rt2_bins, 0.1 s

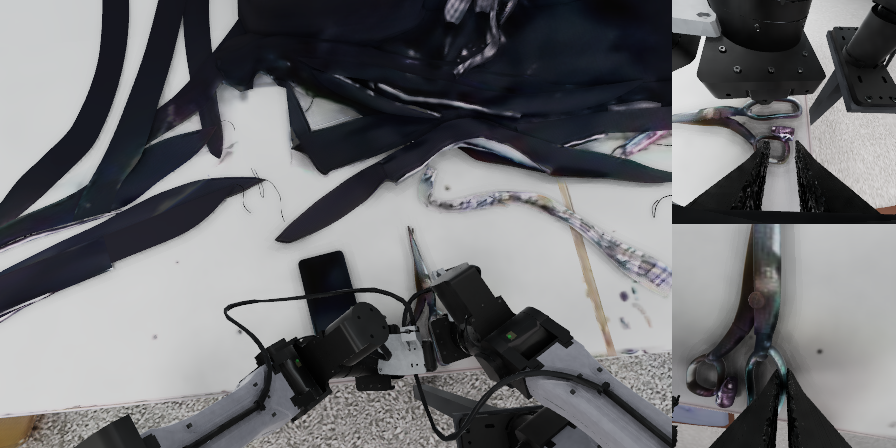R 172 -188 17, 15 4 -99, 20 -98 -1, 9. L 143 -107 45, -1 -76 -65, -100 0 1, 29. Camera 146 9 750, 29 -3 -96, -9 -100 1

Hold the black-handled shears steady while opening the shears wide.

0 127 128 128 128 128 128 255 128 128 128 128 128 128 180
